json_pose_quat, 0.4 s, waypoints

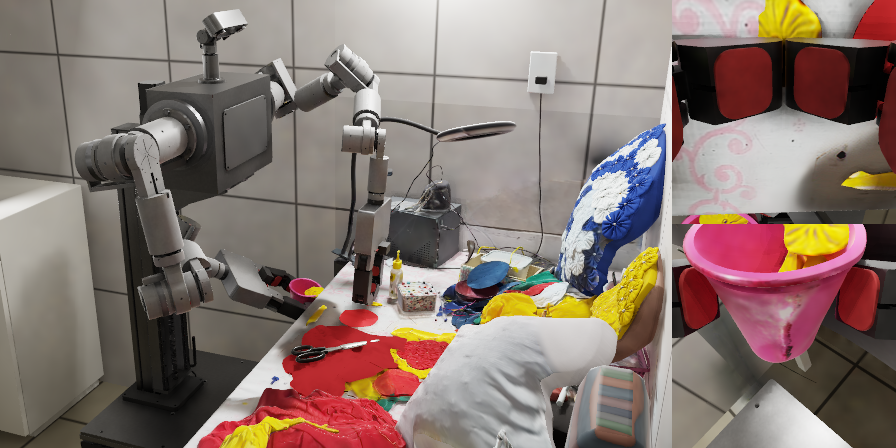R 196 120 -54, 52 68 -51, 67 -70 -25, 56. L 398 59 -7, -5 -7 -100, -2 -100 7, 1. Camera 939 -1679 890, -32 88 -34, 94 34 0
{"right": {"position": [0.196, 0.120, -0.054], "rotation": [0.282, -0.828, -0.266, -0.404], "gripper": 0.056}, "left": {"position": [0.398, 0.059, -0.007], "rotation": [0.035, 0.999, -0.012, -0.024], "gripper": 0.001}}

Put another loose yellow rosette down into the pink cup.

{"right": {"gripper": 0.045}, "left": {"position": [0.387, 0.066, -0.007], "rotation": [0.029, 0.999, -0.011, -0.031], "gripper": 0.000}}
